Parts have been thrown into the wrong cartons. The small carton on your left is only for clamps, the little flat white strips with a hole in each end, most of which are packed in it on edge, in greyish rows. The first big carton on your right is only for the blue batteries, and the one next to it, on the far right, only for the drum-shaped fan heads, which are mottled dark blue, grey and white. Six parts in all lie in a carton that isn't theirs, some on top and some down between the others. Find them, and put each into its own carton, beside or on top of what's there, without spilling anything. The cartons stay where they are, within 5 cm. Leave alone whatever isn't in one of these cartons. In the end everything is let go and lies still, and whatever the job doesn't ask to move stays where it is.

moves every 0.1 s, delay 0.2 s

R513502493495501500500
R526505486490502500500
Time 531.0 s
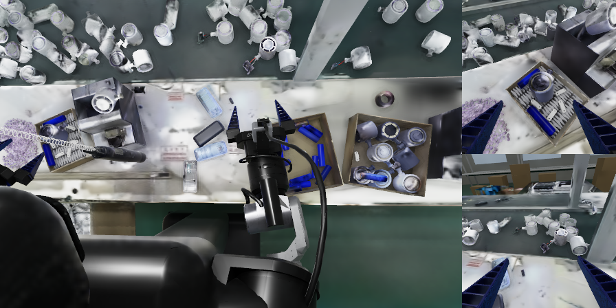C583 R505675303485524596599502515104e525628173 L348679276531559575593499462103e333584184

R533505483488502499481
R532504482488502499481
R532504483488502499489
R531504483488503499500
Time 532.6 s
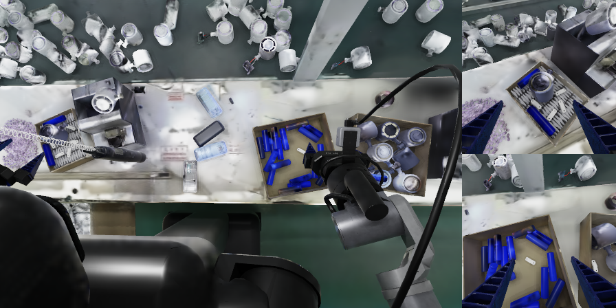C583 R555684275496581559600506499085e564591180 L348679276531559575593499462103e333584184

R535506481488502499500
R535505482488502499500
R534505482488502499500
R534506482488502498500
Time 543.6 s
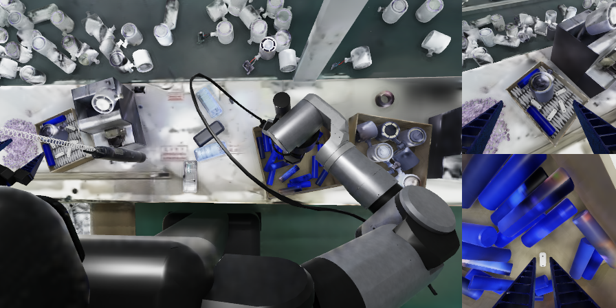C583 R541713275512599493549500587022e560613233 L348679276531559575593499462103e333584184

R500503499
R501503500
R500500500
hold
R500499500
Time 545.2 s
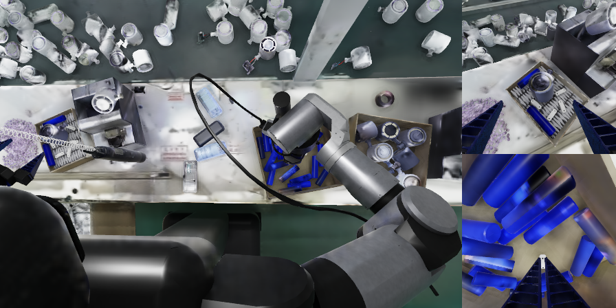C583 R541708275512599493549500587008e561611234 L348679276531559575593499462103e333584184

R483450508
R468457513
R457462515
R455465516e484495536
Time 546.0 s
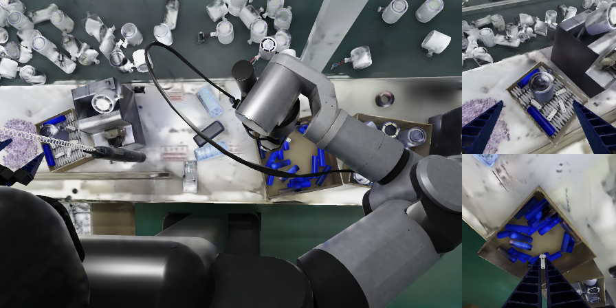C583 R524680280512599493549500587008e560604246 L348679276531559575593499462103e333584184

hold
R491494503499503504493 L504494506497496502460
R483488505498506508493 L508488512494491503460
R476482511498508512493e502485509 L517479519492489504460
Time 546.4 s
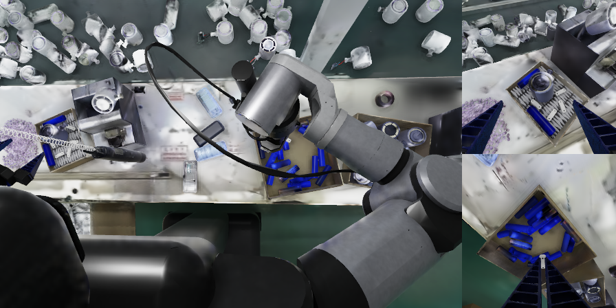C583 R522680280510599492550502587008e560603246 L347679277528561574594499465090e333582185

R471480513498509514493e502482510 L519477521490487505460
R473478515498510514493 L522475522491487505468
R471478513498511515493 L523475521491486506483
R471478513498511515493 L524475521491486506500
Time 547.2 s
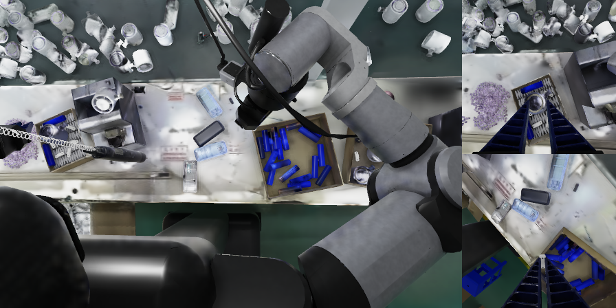C583 R500664287469594486564531571008e560598250 L359664290491581558600509504027e327578208

R463474515498511515493 L537465521494496497500e511526552
R458471516498510515493 L540461524499504491500
R455467517497510515493 L541463519501509486500
R454466518497510515493 L542461515503511484500
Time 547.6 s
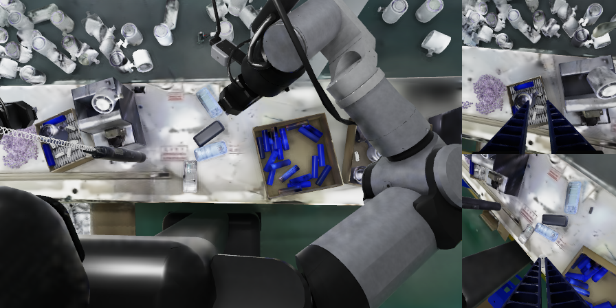C583 R484653293446583489565550557008e557599252 L373651297489588546599507510027e329586228

R454466519498510515493 L544462511502510484500
R455467518498510515493 L545463508502510484500
R455467517497509515493 L547462508502510484500
R455467517497509515493 L546463506502510484500
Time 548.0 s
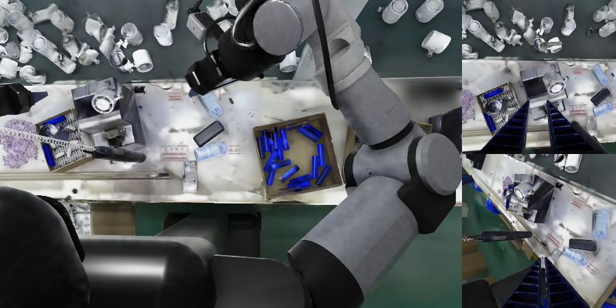C583 R464639299428569495560566545008e552602257 L392636301517586548598483494027e330584232

R455467517498510516493 L547462506502511483500
R456467516498510515493 L546463505501511483500
R457468515497509514493 L546463506502510484500
R462472513498507512493 L540469505502508487500e509503519
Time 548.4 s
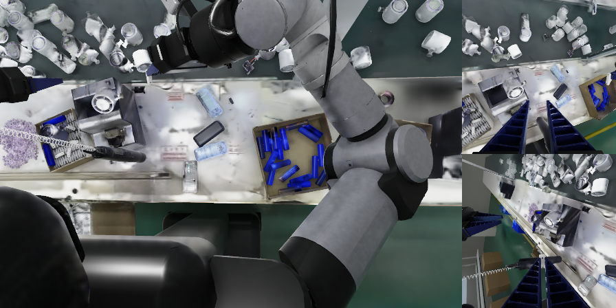C583 R446626306415552504550580534008e545606260 L411622302544578544590461479027e332586237

R469477511499506510493 L533474503501507489500e508502517
R479485507499504507493 L522483503500505492500
R486490504499503504493e490508502 L514489502500503495500
R494496502e493506500 L506495501
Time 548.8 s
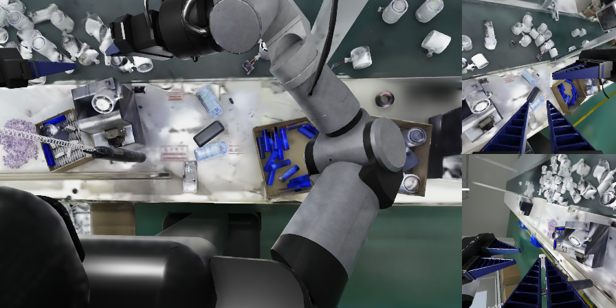C583 R434617310409540510541587528008e540609262 L424612304559570540581449470027e334587243

R498498500 L502498500
hold
hold
hold
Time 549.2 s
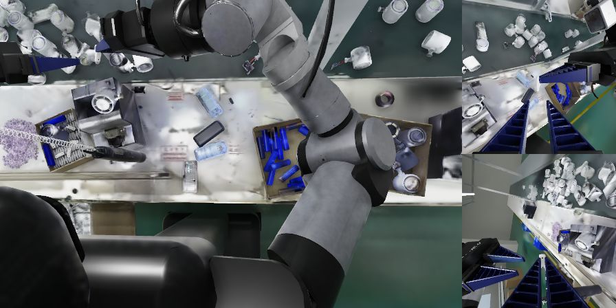C583 R431615311408538511540588527008e538610263 L426610304562568539579446469027e336588245

R492494497
R485487493
R482483490
R484484491
R488488493
R492492495
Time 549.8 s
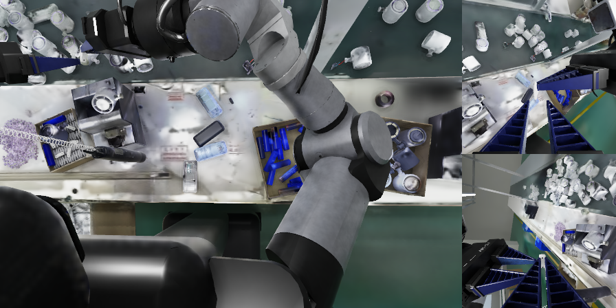C583 R426610308408538512540588526008e536609265 L426610304562568539578446469027e336588245

R496497498
R498498499
hold
hold
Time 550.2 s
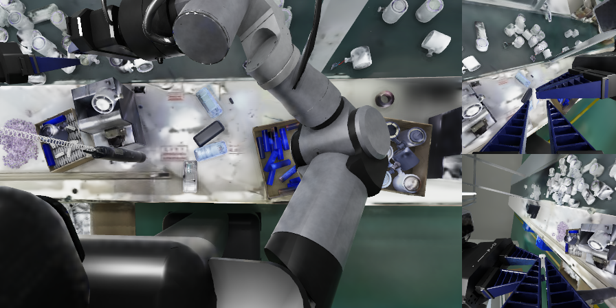C583 R424608307408538511540588526008e535608266 L426610304562568539578446469027e336588245

L500500500500500500474
L500500500500500500474
L501500500500500500486
L503498499500501499495
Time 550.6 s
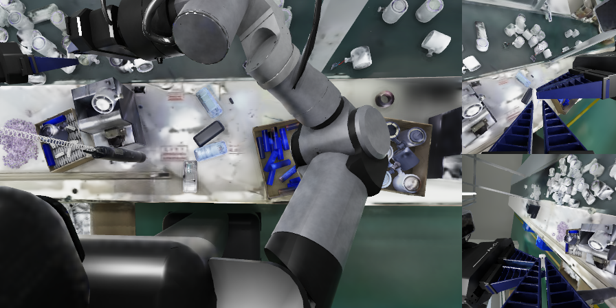C583 R424608307408538512540588526008e535607267 L425610304561569539579447470006e336588245

L503498499500501499495
L503498499500501499495
L503498499
L503498499
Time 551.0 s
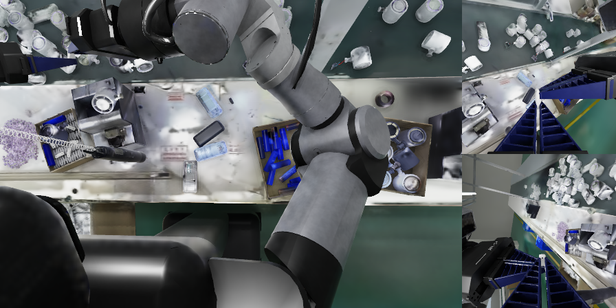C583 R424608307408538512540588526008e535607267 L426611304561569539579447469006e336588245

L503498499
L503498499
L503498499
L503498499
L503498499
L503498499
R499500500500500501516 L503498499
R499500500500500501516 L503498499
R500500500500499500512 L502498500
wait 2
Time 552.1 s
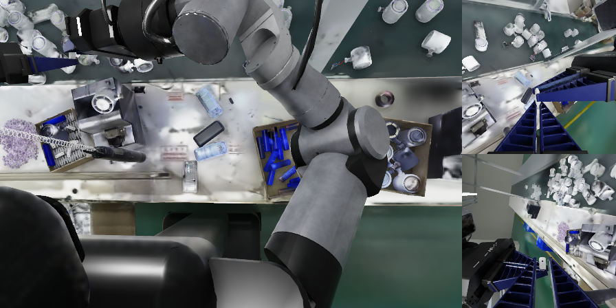C583 R424608307408538511539588527022e535608266 L427610304562568538578446468006e336588245

hold
hold
R507496503
R514491506
R522484506501501500521
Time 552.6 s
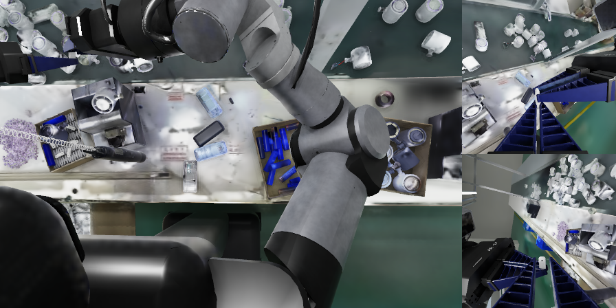C583 R424608307408538510539588527022e536607266 L426610304562568538578446469006e336588245

R525481502501501500521
R516488500500500500513
R505496500
hold
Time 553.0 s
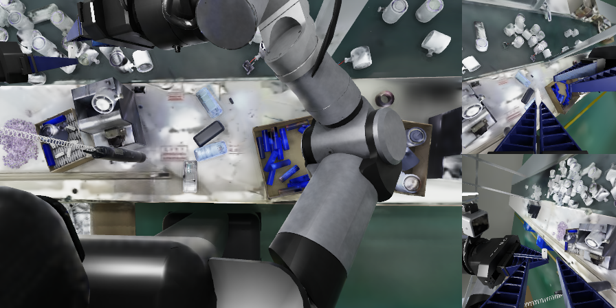C583 R432602308408538511539588527043e539604266 L426610304562568539578446469006e336588245

hold
hold
L497506501500499501495e499502497
L487521504500498504495e497505492
L474543505499497508495e494509485
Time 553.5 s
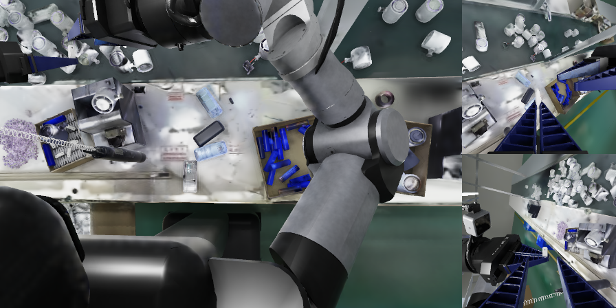C583 R432602308408538511540588527044e539604266 L426610305562568539579447469006e335589244

L462562502497497512495e492511478
L451577495495497516495e492512473
L442586486494498519495e491511468
L436589472493500520495e491509464
